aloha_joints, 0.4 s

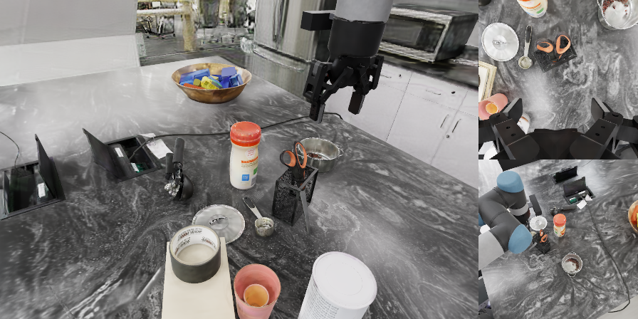R joints -185 -90 101 -100 -90 23, 493 93 285, -1 1 -100, -47 -88 0, 85. Camera 390 577 504, 43 -69 -58, -83 -55 4
[-3.227, -1.572, 1.759, -1.751, -1.567, 0.409, 1.00]

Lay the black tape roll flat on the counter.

[-2.936, -1.167, 1.540, -1.940, -1.567, 0.513, 1.00]
